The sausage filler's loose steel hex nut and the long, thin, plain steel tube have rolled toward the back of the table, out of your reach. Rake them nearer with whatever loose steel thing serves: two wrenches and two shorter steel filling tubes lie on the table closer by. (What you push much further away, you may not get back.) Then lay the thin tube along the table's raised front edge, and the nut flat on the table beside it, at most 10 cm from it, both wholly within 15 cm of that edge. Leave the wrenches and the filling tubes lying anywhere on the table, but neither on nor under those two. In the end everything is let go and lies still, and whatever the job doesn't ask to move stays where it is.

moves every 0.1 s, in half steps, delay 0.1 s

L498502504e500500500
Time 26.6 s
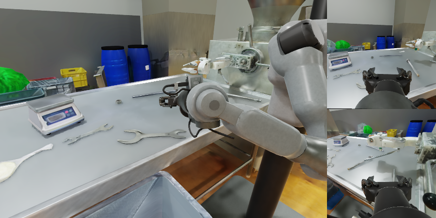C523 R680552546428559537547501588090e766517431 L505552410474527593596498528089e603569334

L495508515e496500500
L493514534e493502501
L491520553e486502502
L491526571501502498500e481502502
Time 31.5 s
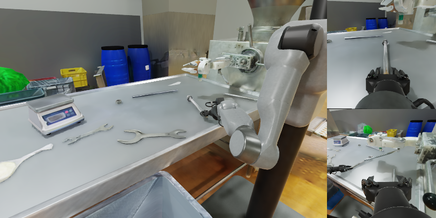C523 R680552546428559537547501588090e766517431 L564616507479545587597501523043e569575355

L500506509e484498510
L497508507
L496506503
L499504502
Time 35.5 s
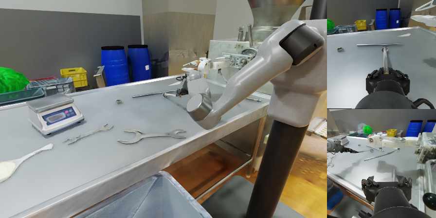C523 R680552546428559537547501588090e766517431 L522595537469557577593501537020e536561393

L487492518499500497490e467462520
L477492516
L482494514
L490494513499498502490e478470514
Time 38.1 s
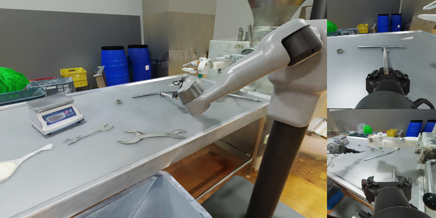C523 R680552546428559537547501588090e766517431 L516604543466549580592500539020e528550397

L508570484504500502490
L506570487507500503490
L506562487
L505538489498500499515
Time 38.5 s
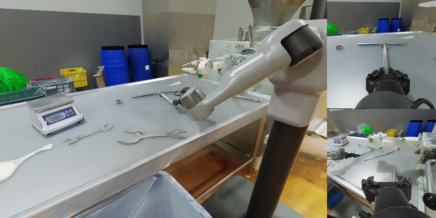C523 R680552546428559537547501588090e766517431 L517613541465544583592500539020e530554395

L503516495498500499515
L503514493497500501512
L504512495
L506512496
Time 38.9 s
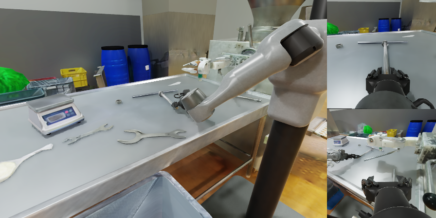C523 R680552546428559537547501588090e766517431 L516615541465544583592501539033e531555395

L506512496
L502508496
L493504515
L486502529
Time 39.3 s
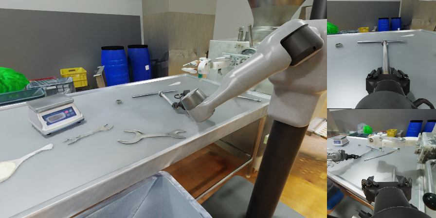C523 R680552546428559537547501588090e766517431 L517616541465545582592501539033e531555395

L484498534
L486500520
L489502515
L491502515
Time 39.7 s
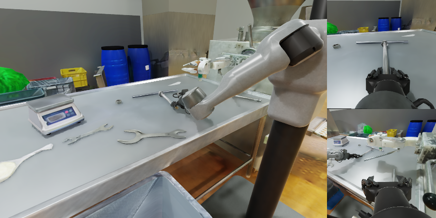C523 R680552546428559537547501588090e766517431 L515617546465545582592501539033e532555400

L492500516
L493502515
L494502513
L494502508
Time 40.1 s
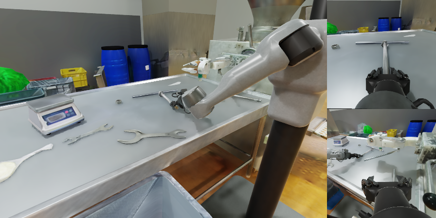C523 R680552546428559537547501588090e766517431 L514617549465545582592501539033e533555403

L494502508
L494504508
L497504507
L498504504498500499467
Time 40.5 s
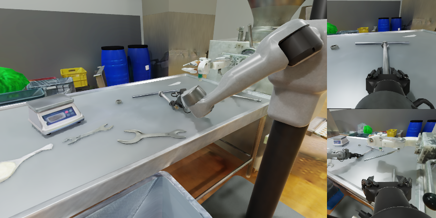C523 R680552546428559537547501588090e766517431 L512617551465545582592501539033e533555405

L500504500498500499467
L501502498500502500479
L501502498500502500481
L499504497500500500481
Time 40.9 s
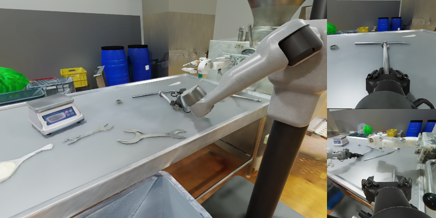C523 R680552546428559537547501588090e766517431 L513617551466545582592501538020e533555405

L499502497500500500481
hold
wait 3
L491476500495500497490
L484448501489498495490
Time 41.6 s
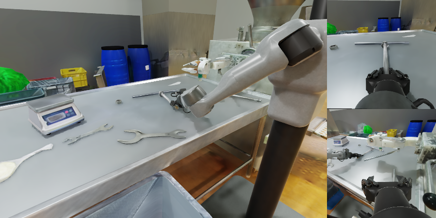C523 R680552546428559537547501588090e766517431 L513617550466547582593500538020e532553405

L473410505487498494490
L471380515489500495490
L471374520493500497490
L475386519495500497490
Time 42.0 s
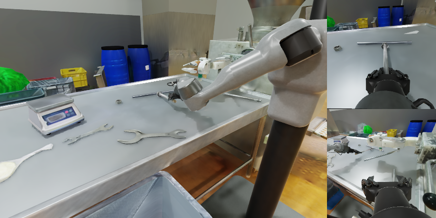C523 R680552546428559537547501588090e766517431 L507602550468559574592501539020e528547406

L488430516
L493458515
L500482509
L502484510
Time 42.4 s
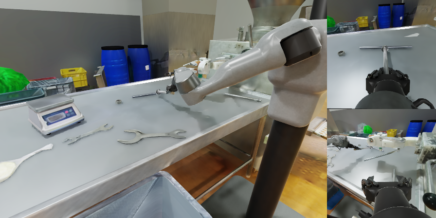C523 R680552546428559537547501588090e766517431 L505595550468561573592501539020e526543408

L502484510
L500484509
L501484507
L501486507
L502492505
L501496503
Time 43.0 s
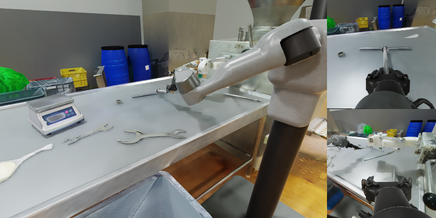C523 R680552546428559537547501588090e766517431 L506593551468560574592501539020e525543408

hold
hold
hold
L487504527504498500490
L477510553510498502490
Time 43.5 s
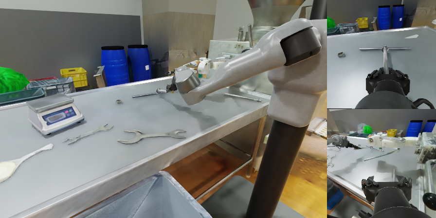C523 R680552546428559537547501588090e766517431 L505593554468558575592500539020e526543411

L470518563509500504490
L468524560506500505490e515486558
L463520560506498505490e520484562
L475514535
